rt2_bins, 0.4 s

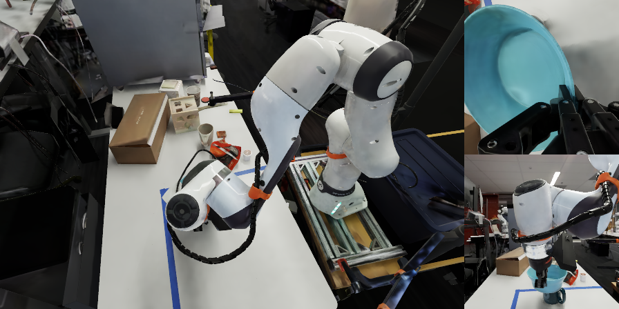R 509 28 176, -6 -48 -87, 10 87 -49, 4. Camera 469 434 899, -11 -66 -74, -99 17 0

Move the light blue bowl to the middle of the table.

0 92 184 90 128 127 128 255
